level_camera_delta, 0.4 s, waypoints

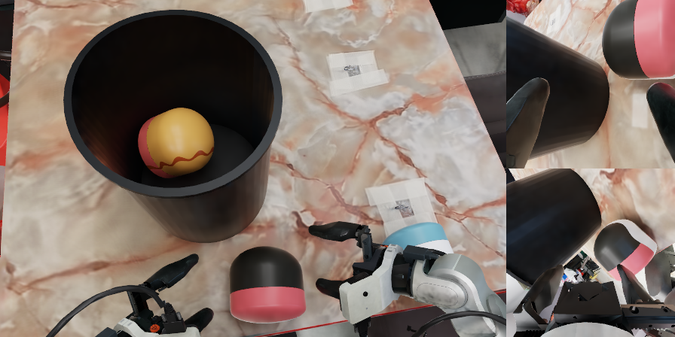R 92 640 176, -79 51 33, 18 71 -69, 73. L -72 640 136, 60 46 66, 19 71 -68, 73. Camera 1044, 0 90 44, 100 0 0

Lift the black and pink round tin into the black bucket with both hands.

R510519490498500499500 L508520491497500501499
